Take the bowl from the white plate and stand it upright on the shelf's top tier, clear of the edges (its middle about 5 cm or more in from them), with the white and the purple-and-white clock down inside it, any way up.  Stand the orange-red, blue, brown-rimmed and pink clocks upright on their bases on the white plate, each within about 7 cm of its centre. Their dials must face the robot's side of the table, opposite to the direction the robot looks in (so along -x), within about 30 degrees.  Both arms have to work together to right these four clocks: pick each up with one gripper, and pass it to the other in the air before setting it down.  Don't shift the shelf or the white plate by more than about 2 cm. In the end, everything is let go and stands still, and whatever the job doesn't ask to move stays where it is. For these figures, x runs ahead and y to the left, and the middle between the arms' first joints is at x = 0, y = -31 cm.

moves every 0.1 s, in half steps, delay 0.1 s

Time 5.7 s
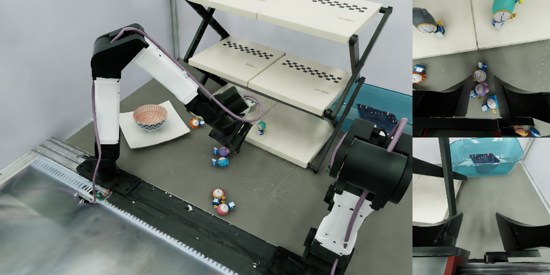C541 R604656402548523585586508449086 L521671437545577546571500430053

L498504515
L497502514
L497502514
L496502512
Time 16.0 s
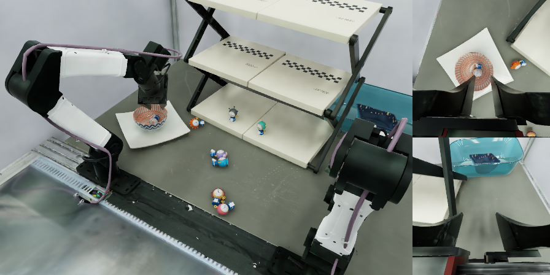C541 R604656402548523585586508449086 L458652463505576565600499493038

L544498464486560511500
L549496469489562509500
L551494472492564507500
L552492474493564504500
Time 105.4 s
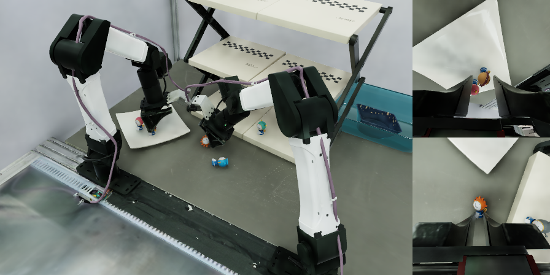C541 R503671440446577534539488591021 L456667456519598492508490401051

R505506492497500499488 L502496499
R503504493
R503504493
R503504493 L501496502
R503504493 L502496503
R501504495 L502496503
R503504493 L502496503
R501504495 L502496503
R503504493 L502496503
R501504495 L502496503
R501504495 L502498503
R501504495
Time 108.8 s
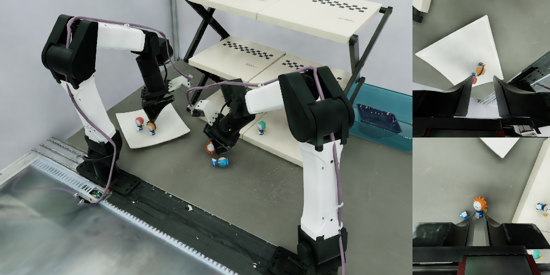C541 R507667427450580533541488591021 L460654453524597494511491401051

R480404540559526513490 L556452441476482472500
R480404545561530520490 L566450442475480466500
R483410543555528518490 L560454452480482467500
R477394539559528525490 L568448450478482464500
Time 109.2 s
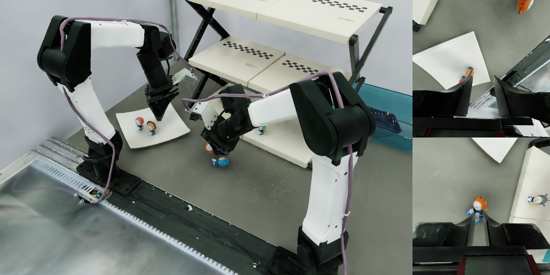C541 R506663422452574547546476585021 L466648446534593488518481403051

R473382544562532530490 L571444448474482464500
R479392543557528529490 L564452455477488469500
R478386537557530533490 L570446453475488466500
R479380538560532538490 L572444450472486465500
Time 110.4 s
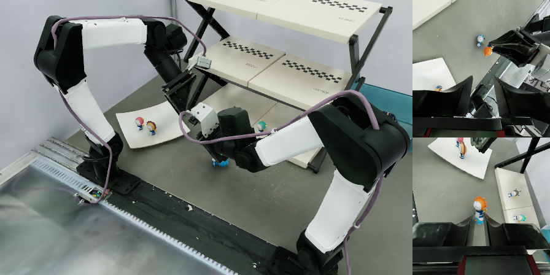C541 R502651416455543578569461561021 L486635431559575469525447419051

R489404532535518531490 L535468488492500479500
R491406531532516530490 L533470489492500479500
R491410528532516530490 L532470490493502481500
R490410527531516528490 L533470489493502481500
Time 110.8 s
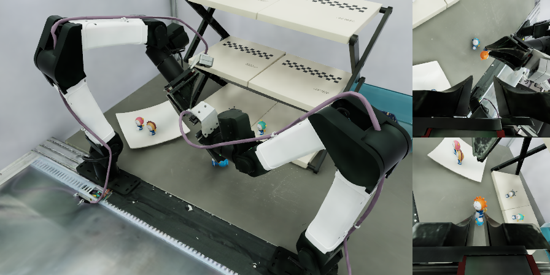C541 R502650416456538581572461557021 L488633429561572467525443422051

R490410527531514528490 L532470490493502481500
R491412528530514526490 L528476492494502483500
R494414529527512526490 L523480496497504483500
R494416529526512524490 L521482497498504485500
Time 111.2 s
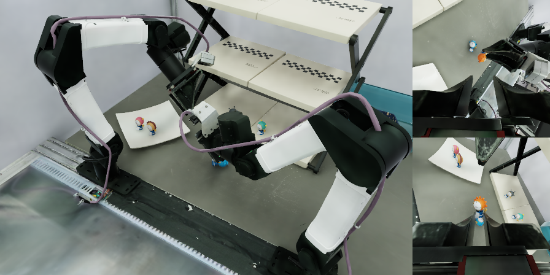C541 R502649416456534583574462555021 L490632428563569465524440424051

R491418528526510524490 L520482498500504484500
R491418528525510522490 L520482498501504486500
R492424526524510521490 L516486500501504486500
R492434521520506518490 L512488500501502490500
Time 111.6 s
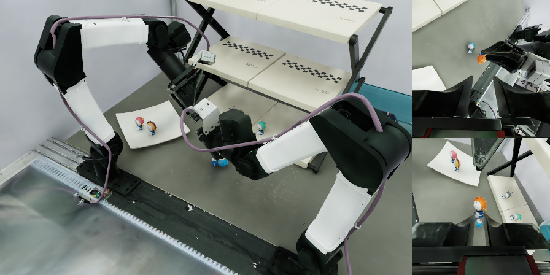C541 R502646417457530585577463552021 L492631428565567465522439424051

R491446520515504514490 L506492499
R490460515513502511490 L502496499
R491472512509500507490
R492480510505500504490
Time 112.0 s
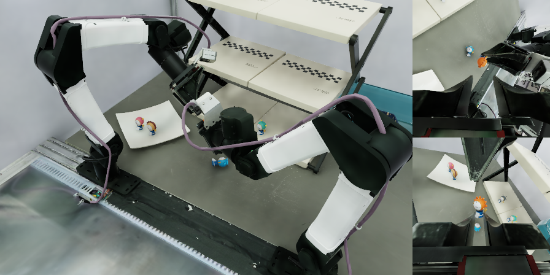C541 R502640418458523588580464547021 L493630428568564464519438424051

R492490507 L497500499
R497500502 L497500499
R499508498 L496500498
R500512496
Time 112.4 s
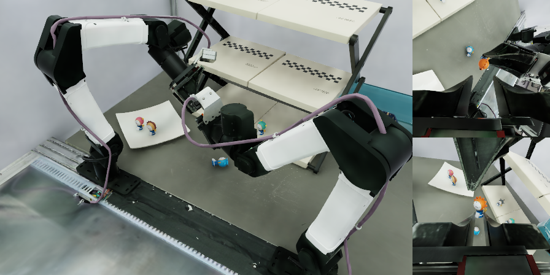C541 R501637420458519589581464546021 L493629428568564464519438424051

R501512497
R501512497 L497504499
R501512497 L497506499
R501512497 L498506501
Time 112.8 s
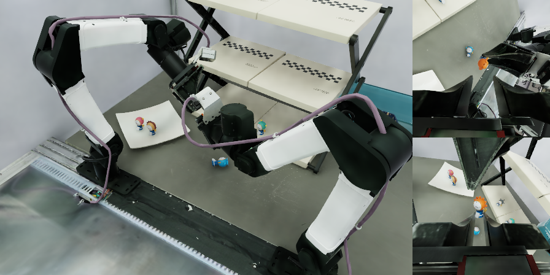C541 R501637420458519589581464546021 L493629427568564465518438423051

R501510497 L498506501
R501510497 L498506501
R499508498 L498506501
R499506498 L498504501
R499504498 L497504499
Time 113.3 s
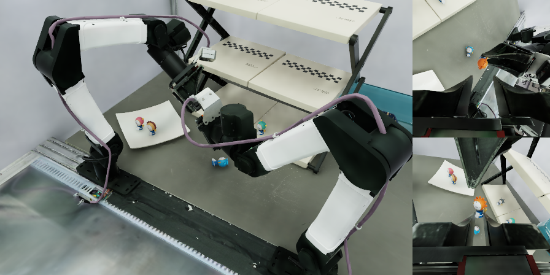C541 R501638420458520589581464546021 L493629427568564465518438423051

L497504499
R499504498 L512516493497506499500
L523526488495512496500
L525526487494512494500
L528530488495512491500
L527522491496512489500
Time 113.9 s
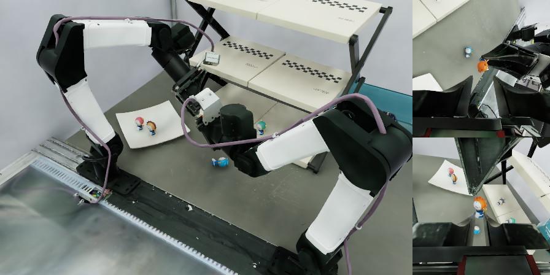C541 R501638419458520588581464547021 L495632426566564461516437424051

L528518488496514486500
L523514491496512489500
L520514490496510489500
L518512491496510489500
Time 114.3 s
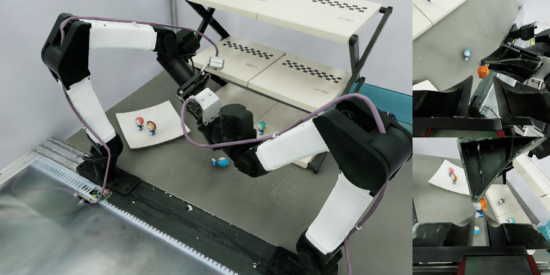C541 R501638419458521588581464547021 L498634425567562458511436424051

L519514489496512489500
L517514490497512490500
L516512488498510492500
L516512488498508492500
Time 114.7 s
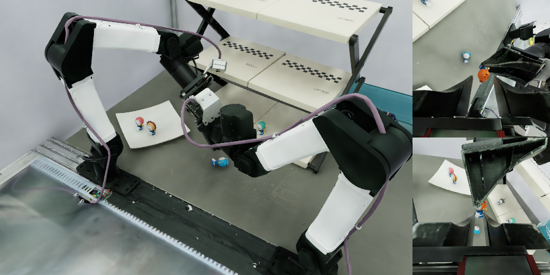C541 R501638419458521588581464547021 L500636425567560455508435424051

L513508490498506492500
L508508493497504495500
L506506494497504495500
L503506493495504496500
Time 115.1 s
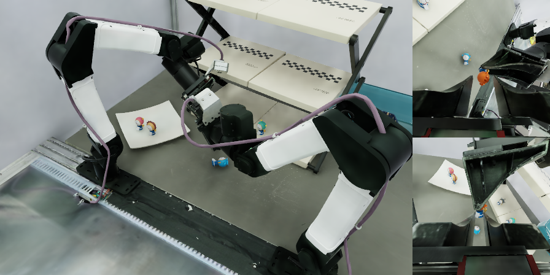C541 R501638419458521588581464547021 L502636424567559455505436424051

L503506493495502496500
L503506493495502496500
L503504493496502498461
L502500496499502498461
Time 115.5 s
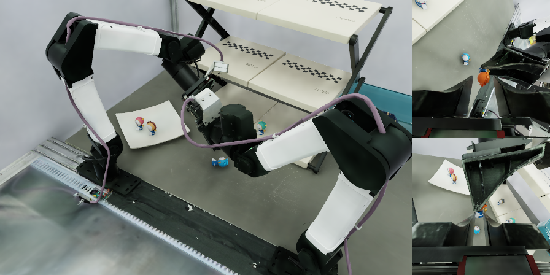C541 R501638419458521588581464547021 L502637424567558454504435424046

L503498498499502498471
L502498499500502500484
L502498499500502500484
L502498499500500500484
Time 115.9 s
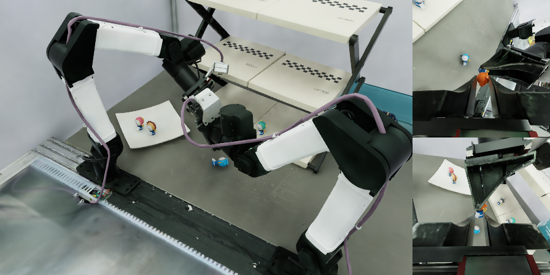C541 R501638419458521588581464547021 L502637423567558453504434425029

hold
hold
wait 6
R501498502503500501517
R501498502503500501517
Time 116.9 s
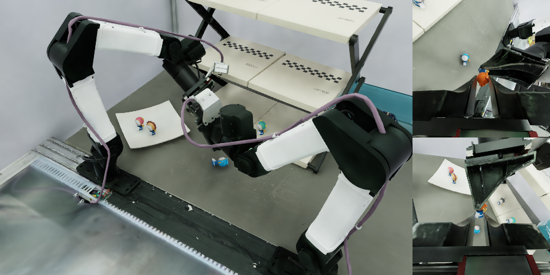C541 R501638419458521588581464547021 L502637423567558453504434425029

R501498502503500501515
R502504499 L500498507
R503510498 L498498508
R503512498 L498498508
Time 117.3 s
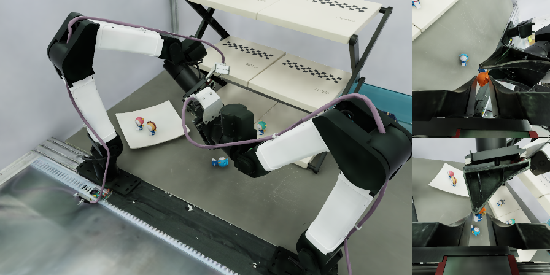C541 R500637420458518589582465546037 L502637422566558452503434425029

R502510499 L499498505
R510504482 L483490510502498499490
R517498466498500497500 L469482514504498500490
R523502456491496485500 L448482526511498503490
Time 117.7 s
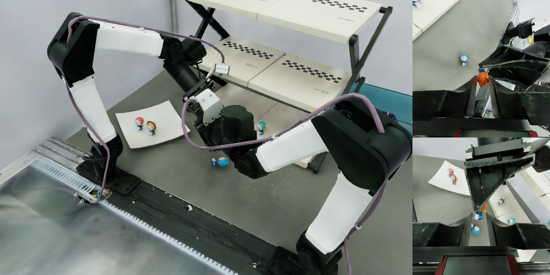C541 R501639419458520588581464547037 L502637423567558453504434425029

R524494455486494476500 L435482532518502503490
R520502474480494463505 L425492542526504508490
R513522487473492455505 L418508549533504515490
R504528502470488450500 L415522556538506521490
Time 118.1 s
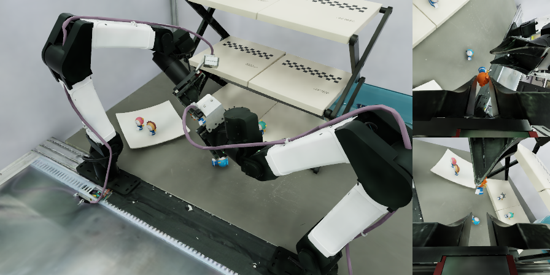C541 R504640413458530586575459551040 L494635429568560458506438421029

R501528509467486450500 L415530560541506526490
R501534506466484451500 L415532565541510529490
R505536504464484452500 L415534567542512531490
R510524501473490463500 L432528550532512525490
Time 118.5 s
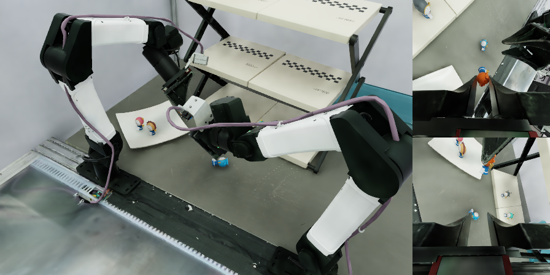C541 R502645414461550577561452563041 L485637438563571469511453412029

R513520502472490465500 L429532549527512530490
R511518503471488464500 L427536553525514534490
R509508507476490472500 L436530545520512530490
R510510508475488470500 L430532551520512533490
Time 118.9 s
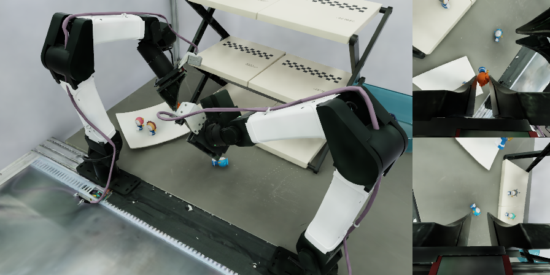C541 R502650414466566567548451573041 L477640447556580479512467406029

R514516503472488468500 L427534553521514534490
R510508506476490475500 L436528545516512530490
R510510506472488473500 L429530549516516535490
R514514501468486470500 L424530552517518536490
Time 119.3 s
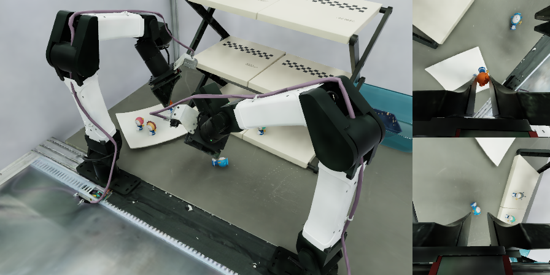C541 R502653415472578557537454581041 L470643454547587484511476403029

R511506503473488474500 L433526545513516534490
R513510502470486474500 L427528549513516537490
R517514494465486472500 L422530553514518538490
R515508498471488478500 L432524546511516533490
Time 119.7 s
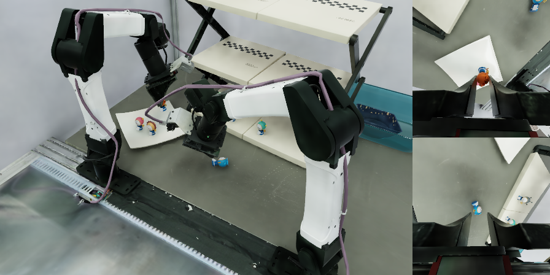C541 R502657416478587544526461588041 L464646462537592489509485402029

R516512500467488476500 L426530547509518534490
R519514493463486473500 L428532548508520537490
R516506495468488477500 L439528541507518531490
R516508492466488478500 L444534538506516529490
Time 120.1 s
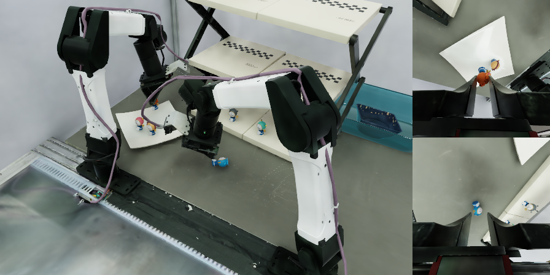C541 R502660418486594531516471594041 L456650468525596491505489401029

R524508486463488478500 L450536533506514526490
R522500489467488480500 L455534527504512523490
R522500489471490482500 L460538519503510521490
R525498483472492484500 L464540510500508519490
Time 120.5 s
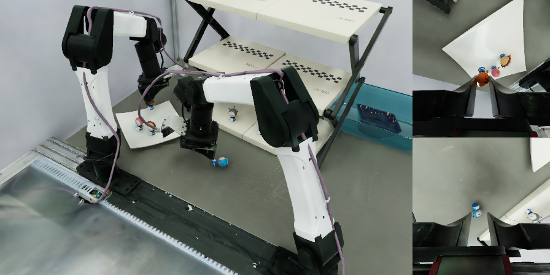C541 R502664419492598518508482598041 L453654473519598494501493400029

R520494483476494487500 L465542504497508518490
R518492487479496489500 L466544497494506517490
R518490487483498491500 L467538492493506516490
R519488489486498492500 L469536488493504516490
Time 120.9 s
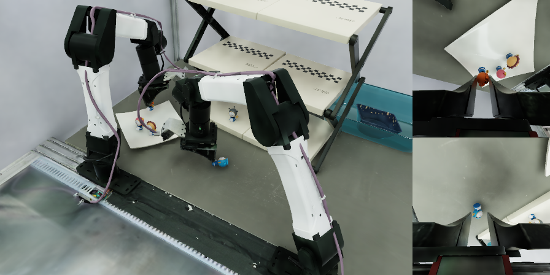C541 R502665419496599510504490599041 L452657476516599495499495400029

R518486491486498492500 L471534487495504515490
R516486492486498492500 L470538485493504516490
R515488494484498493500 L472540484492504514490
R515488491487500494500 L472532484492504514490
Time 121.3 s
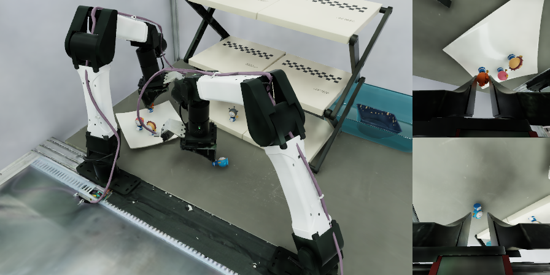C541 R502666419498600507502493600041 L451659476516599496499496400029

R517486490488500496500 L472528484492504514490
R519484489491502496500 L472522484492504514490
R515482491492502495500 L474520483492504514490
R516482492492502495500 L473520481492504514490
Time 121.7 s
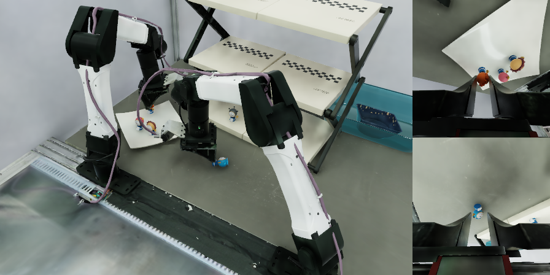C541 R502666419499600505501495600041 L451661476516599496499496400029

R514484492493502497500 L473522481492504514490
R511492491493502497500 L475518485491504512490
R510500489493500497500 L482512490493502509490
R505500492 L490504494496502505490
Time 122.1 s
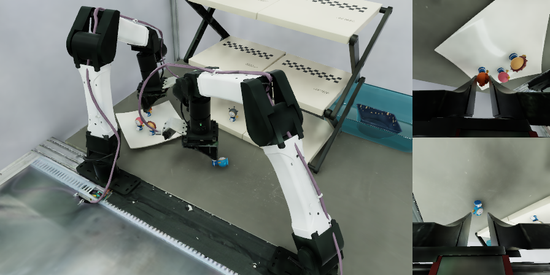C541 R504664418500600503502497600041 L449663475512599494498494400029

L494498494
L498496492
R497500502 L500496493
R498500504 L501498495
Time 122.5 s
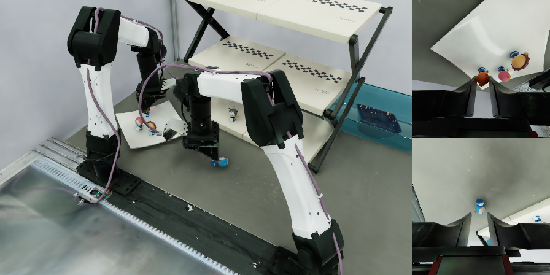C541 R505664417501600501502499600041 L448664475510599493497493400029

R498500504 L501498497
R498500504
R498500504
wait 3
R497516502 L503504501503498501490
R497530502498500501500 L503510501504496502490
R497532499 L503510501504496502490
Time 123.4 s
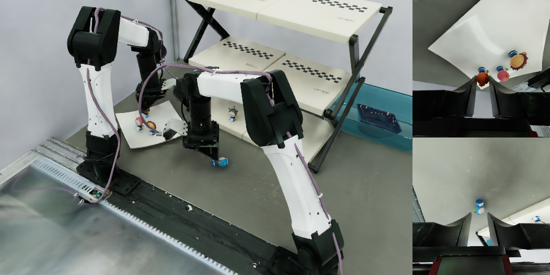C541 R504664418501600501502499600041 L448664474509599491497492400029

R500536496 L504510507507496503490
R503536493 L504508511509496504490
R505536492495500499500 L504510511509496504490
R507534489493500497500 L506508510508496505490
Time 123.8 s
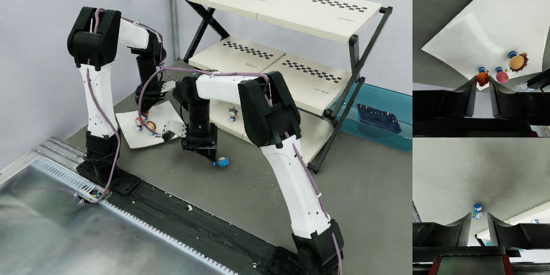C541 R503667419499600502502498600041 L447665473508599491498491400029

R508534486492498495500 L507506512509496504490
R509532488492500495500 L507506512509496504490
R509530488493500497500 L507508512508496505490
R509530488493500497500 L508508509507498503490
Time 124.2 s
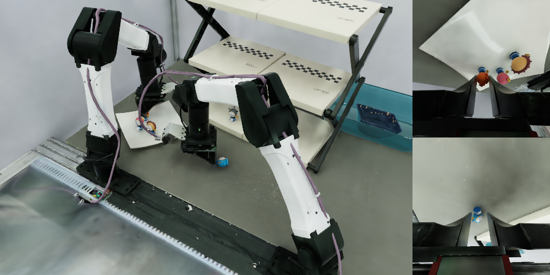C541 R503670419500600501502499600041 L446666473507599492499492400029

R509528488493500497500 L509506511507498503490
R511524487495500496500 L508506509505498501490
R512522486495500496500 L508506509
R512518486495500496500 L507506508
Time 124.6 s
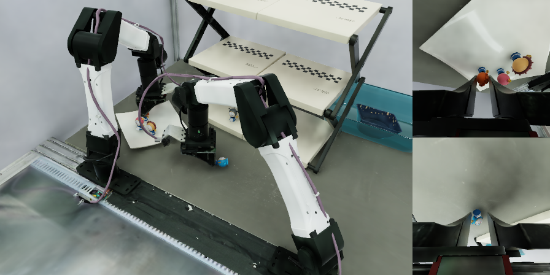C541 R502672420499600500501500600041 L446667474506600493500493400029

R514518485495500496500 L507506508
R514516485493500497500 L506504506
R513516483493500497500 L505504504
R511512487495500496466 L504504502502500499524
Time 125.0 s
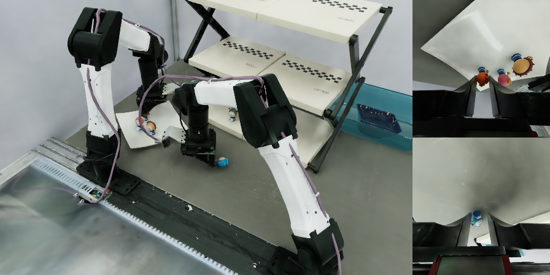C541 R503673419500600500501500600041 L447667474506600494501494400029

R507506491497500499466 L503504501500500500524
R502500496500500500476 L501504502500500500521
R502498499500500500488
R501498497500500500488
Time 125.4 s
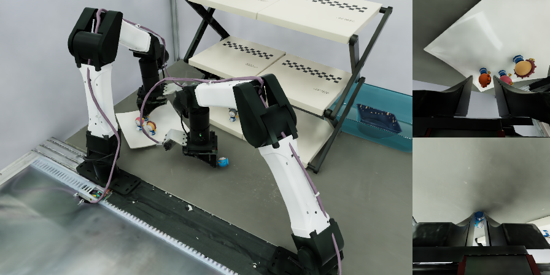C541 R504674418501600498501502600021 L447667475506600496501496400051

R501498497500500500488
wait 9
R502476496 L508488490500500500505
R501452495501498497490 L518478483500500500505
R502434492505486492490 L517456474
